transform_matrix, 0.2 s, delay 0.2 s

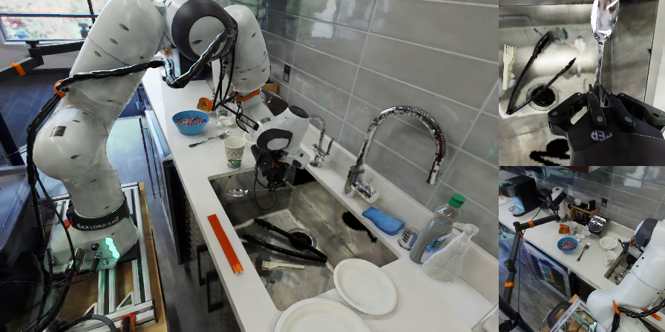R 544 108 148, -8 18 -98, 10 98 18, 19. Camera 124 -603 803, 34 75 -56, 92 -38 6
matrix: -0.992 0.097 -0.080 0.544 0.081 0.980 0.183 0.108 0.096 0.175 -0.980 0.148; gripper: 0.019

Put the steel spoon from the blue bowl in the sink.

matrix: -0.994 0.099 -0.039 0.536 0.090 0.980 0.179 0.108 0.056 0.174 -0.983 0.042; gripper: 0.000
